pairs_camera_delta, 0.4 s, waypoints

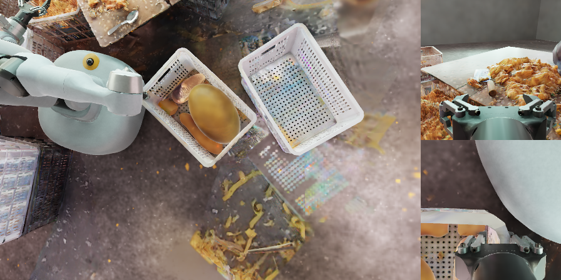R -337 -237 1271, 8 0 100, -73 -68 6, 33. L -801 -692 1145, 42 -87 25, 91 40 -15, 102. Camera 1438, -14 -3 -99

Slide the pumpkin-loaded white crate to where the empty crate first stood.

R: position x=+12 y=+59 z=+1 rotation rx=-5.4 ry=+1.7 rz=-1.3 grip=-2
